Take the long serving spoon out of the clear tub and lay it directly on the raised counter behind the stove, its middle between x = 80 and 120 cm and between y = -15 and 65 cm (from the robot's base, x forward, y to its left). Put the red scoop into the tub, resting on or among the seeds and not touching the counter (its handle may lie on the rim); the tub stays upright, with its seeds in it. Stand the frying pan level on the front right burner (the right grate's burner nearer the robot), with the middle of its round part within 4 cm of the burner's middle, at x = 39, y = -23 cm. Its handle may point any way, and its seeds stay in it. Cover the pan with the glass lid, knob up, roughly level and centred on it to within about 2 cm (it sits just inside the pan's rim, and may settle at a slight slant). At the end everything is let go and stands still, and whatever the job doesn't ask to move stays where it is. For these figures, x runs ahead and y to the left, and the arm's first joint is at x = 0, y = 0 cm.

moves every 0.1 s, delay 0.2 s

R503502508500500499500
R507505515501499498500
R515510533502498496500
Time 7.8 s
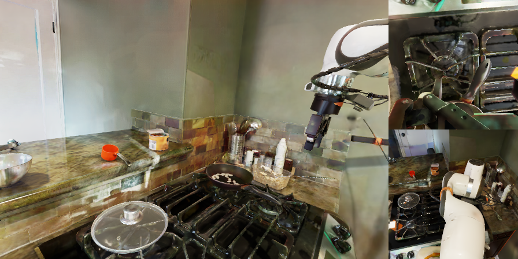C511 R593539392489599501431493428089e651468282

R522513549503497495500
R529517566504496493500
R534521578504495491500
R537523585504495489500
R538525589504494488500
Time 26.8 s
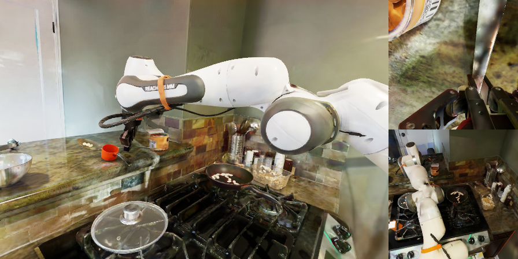C511 R438561430480594528496528404013e553511348

R502500498
R502500498
R501500498
R501500498
hold
R501499499499500500523
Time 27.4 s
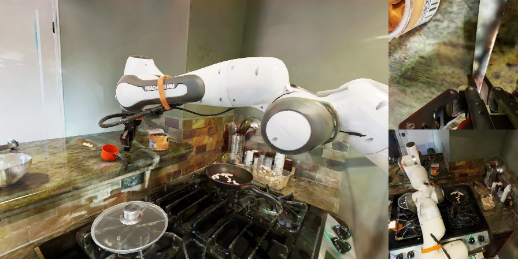C511 R439561430481594528496527404013e553511348

R501499499499500500523
R501499500499500500523
R499497501500500501514
R498497501501500501505
R498497501
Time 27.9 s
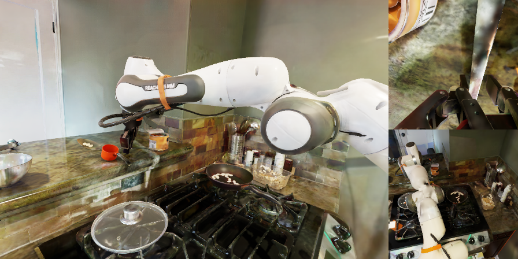C511 R439561429482595526496526404034e553511348

R498497501
R498497501
R498498501
R498499501
hold
hold
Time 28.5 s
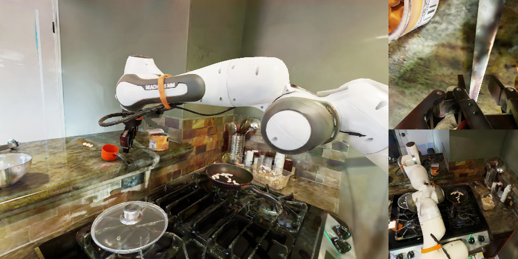C511 R439561430481595527496526404037e553511348

R501492498
R504484495
R508469488499501501500
R512456481
R516454464495505504500
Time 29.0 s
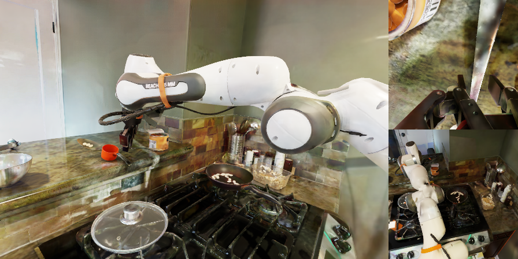C511 R439558430480594527496527404037e554509347

R519457448491509507500
R521471433487513512500
R523484422483515515500
R528500424482515514500
R537522428481514509500
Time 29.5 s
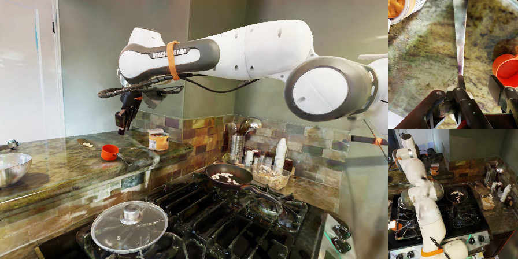C511 R437538419469592526485523404037e560493341

R545542448483511504500
R545543467487509503500
R538527487492506503500
R532512498495504502500
R524503501496503501500
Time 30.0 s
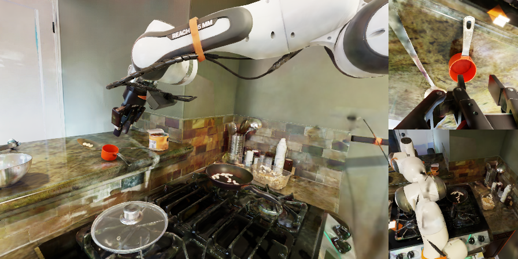C511 R443540401460590516470504405037e573475332

R516499501497501501500
R510499499
R507500498
R506501499
R505501499
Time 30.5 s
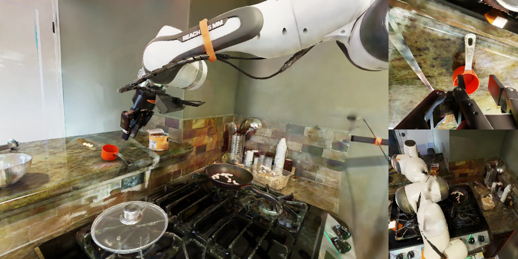C511 R449541402460590515467501406037e577472330

R504500500
R503499500
R502499500
hold
hold
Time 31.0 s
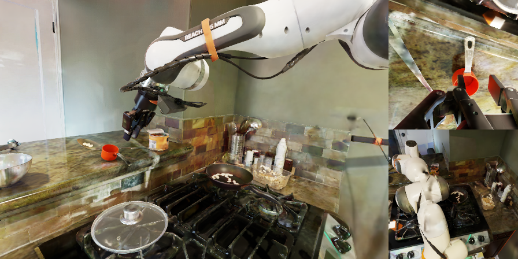C511 R450541401459590514467500405037e578471330

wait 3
R494511502
R490522504500502500500
R486532506
R482537508
R481536508
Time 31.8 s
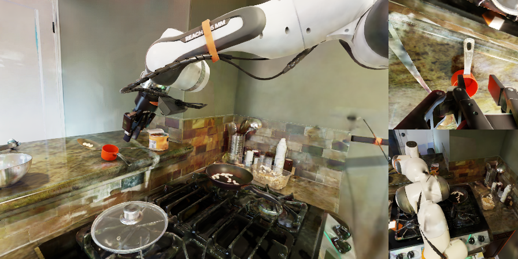C511 R450544401459590514468500405037e577472331

R483527508
R484521508
R485515508
R485513507500502501500
R485511507
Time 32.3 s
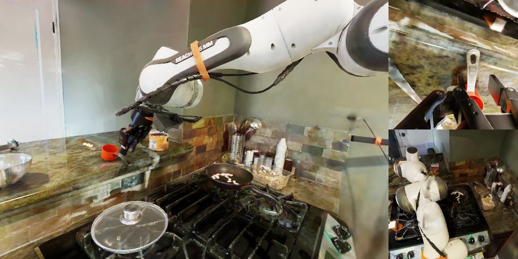C511 R448554402460591514467500406037e574475332

R485510507
R485510507
R485510507
R485511507
R486510507
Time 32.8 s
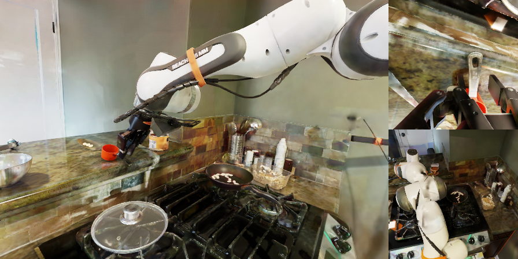C511 R446558403459590514467500406037e572477333

R487508506
R488505506
R489503505
R489502505
R490502505
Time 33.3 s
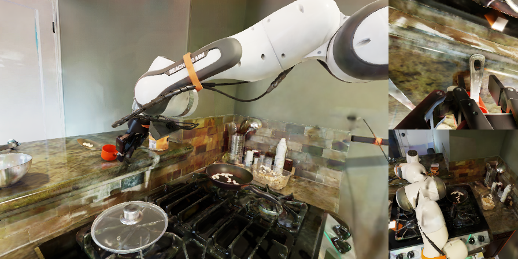C511 R445560403459590514466500406037e570478334

R491503504
R493503503
R496502502
hold
R501499499
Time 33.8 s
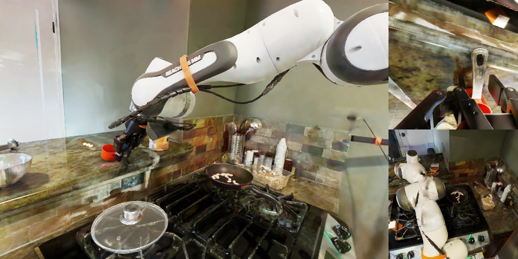C511 R442561404459590515466500406037e569480334

R503498498
R504499498
R504499498
R504499498
R503499498
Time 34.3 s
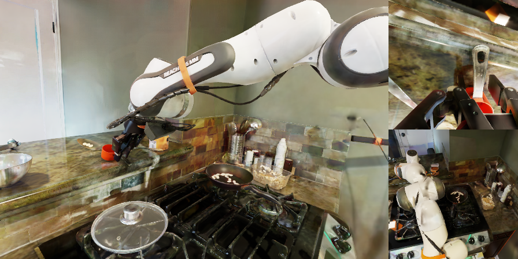C511 R441561405459590515465500406037e568481335

R503498499
R503498499
R503498499
R503498499
R502499499
R502500499
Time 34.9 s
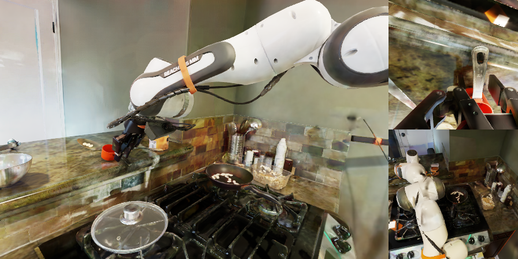C511 R442561405459590515465499406037e568481335

R502501499
R502502499
R502502499
R502501500
hold
hold
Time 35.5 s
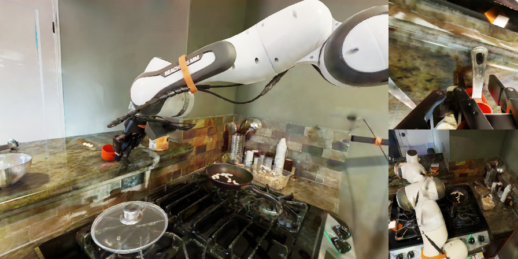C511 R442561404459590514465499406037e568480335

hold
hold
hold
hold
R499500501501500500464
R499500501501500500464
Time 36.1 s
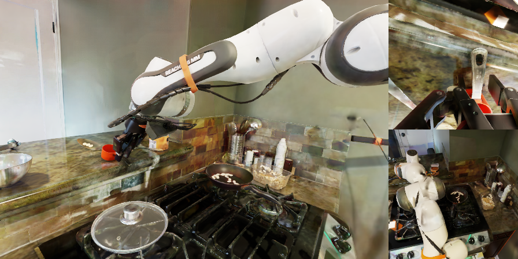C511 R443560404460590514465499406037e568480334

R499500500500500500467
R499500500500500500477
R499500500500500500486
R499500500500500500486
R499500500500500500486
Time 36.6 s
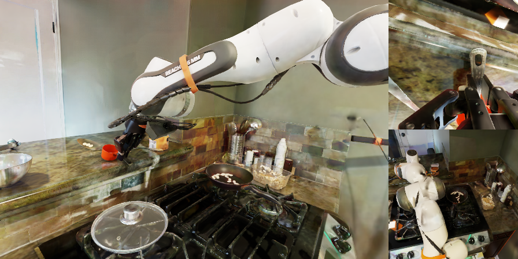C511 R443560404460590515466500406014e569480334

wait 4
R499492500
R499483500
R501469498
R504456496
R515451490
R526450485
R541463490
R555477496
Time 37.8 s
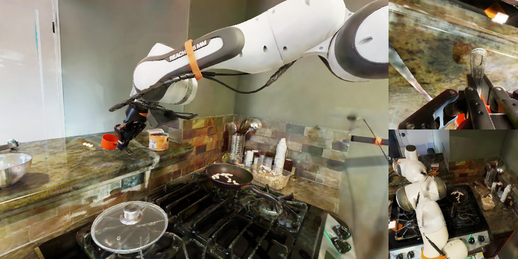C511 R444547403458590515466500406014e573476333

R574491506
R587500512
R597502517
R600502517
R600501516
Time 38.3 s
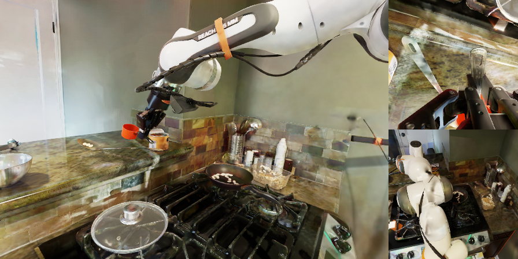C511 R463541406461591516464501407014e586467329

R599500516499499502490
R597501517499501502490
R594502520499502501490
R591504523498503501490
R589505526498505500490
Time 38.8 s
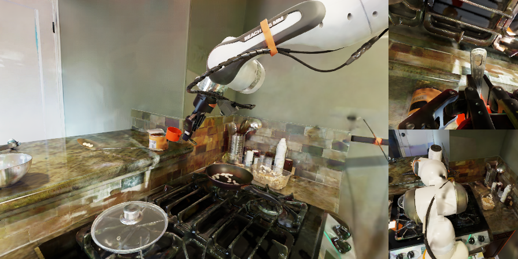C511 R503543418464592516461500408014e606460323

R586506530497507498490
R585507532496508497490
R584508536495509495490
R583509539495511494490
R583510541495512494490
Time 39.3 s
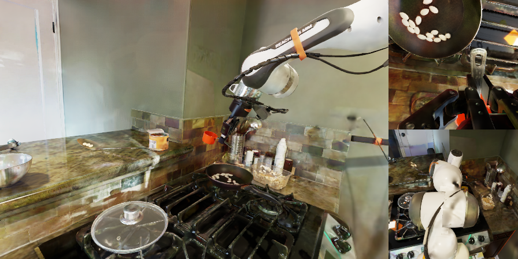C511 R532546429468593516452499412014e616458321

R581510544495512493490
R581510547495512493490
R580511551495512492490
R580512554495512491490
R579512556495512491490
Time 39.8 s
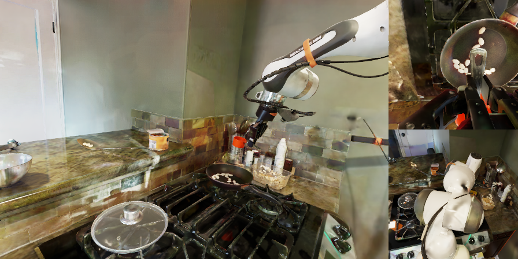C511 R565551442477596515437497423014e618458323

R573517555495510491490
R566520555495509492490
R553527552496506494490
R543532550497504496490
R531534546498501498490
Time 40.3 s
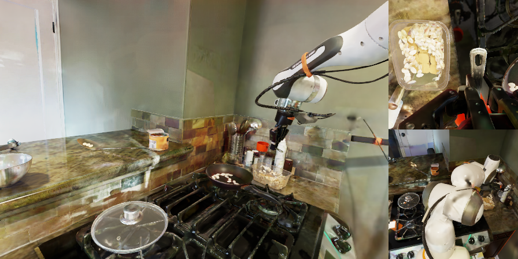C511 R594557457488599512424499435014e613461334

R524534542
R516527536
R510520532
R504510525
R500502521502498500490
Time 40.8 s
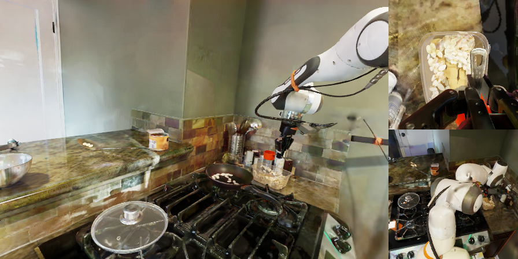C511 R606570467492599508422499438014e607467347

R498498517502498501490
R497496515502498501490
R497496513502498501490
R498497513502498501490
R498498511
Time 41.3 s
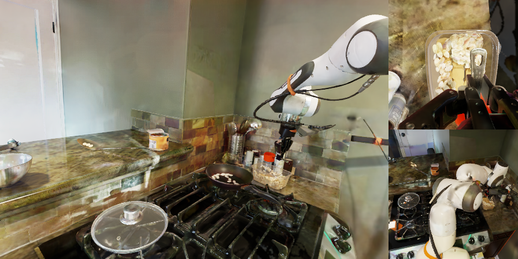C511 R607572470493599508422499438014e605470351

R499500508
R499501504
hold
hold
R500499498
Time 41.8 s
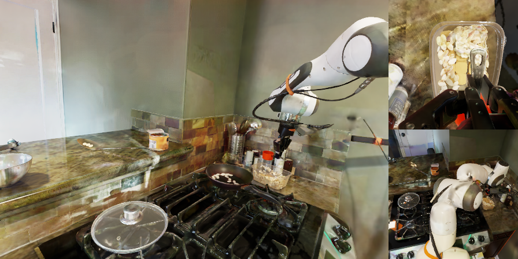C511 R607572473492599510423500436014e605471352

R500499498
R500499498
R500499498
R500499498
R500499498
R500499498
R500499498
R500499498
R500499498
R500499498
R500499498
R500499498
R500499498
R499510499
R498521499
R497534500
R498541503
R500542506
R502539508
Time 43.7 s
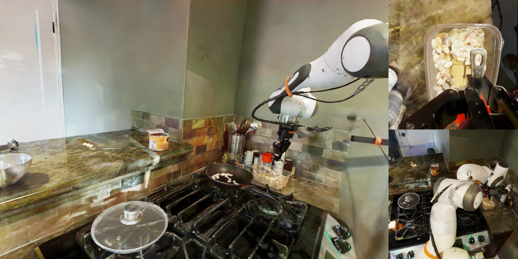C511 R606575472490599508423498436014e604471353

R502532508
R502526508
R502521508
R502517507
R503516507
